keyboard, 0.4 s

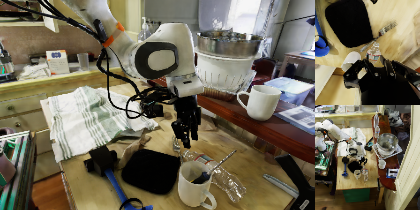R 119 364 465, 22 96 -15, 60 -1 80, 47. Camera 467, 2 46 89, 100 -4 0

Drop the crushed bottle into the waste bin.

> a1 f9 w12 i2 e2 j2
